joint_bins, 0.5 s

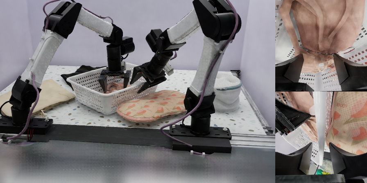R joints 35 75 40 -21 -9 77, 221 -74 94, 35 45 -82, -52 -64 -57, 47. L joints -40 126 98 -58 1 -40, 296 27 35, 2 -4 -100, 1 -100 4, 76. Camera -948 -181 547, 92 8 -37, 9 -100 1

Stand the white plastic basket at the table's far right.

128 128 128 127 126 127 108 127 128 128 128 128 128 205
